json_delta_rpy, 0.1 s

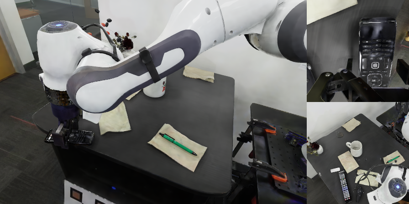R 779 255 15, 11 4 -99, -32 95 0, 72. Camera 444 525 481, 22 -74 -63, -93 -35 9

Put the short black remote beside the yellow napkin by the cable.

{"arm": {"grip": 0.36}}
